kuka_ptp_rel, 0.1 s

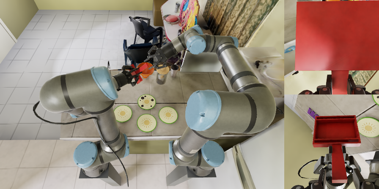R joints 85 -88 97 -79 -39 27, 466 -1 358, -13 78 -61, -70 -51 -50, 46. L joints -73 -101 -145 48 23 -133, 468 52 300, 64 -76 -14, 71 51 50, 25. Camera -191 47 997, 57 -2 -82, -1 -100 1

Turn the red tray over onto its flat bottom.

R: PTP_REL {A1 0.19, A2 0.06, A3 0.20, A4 -0.48, A5 0.05, A6 0.29}
R: GRIP(46.4)
L: GRIP(0.1)
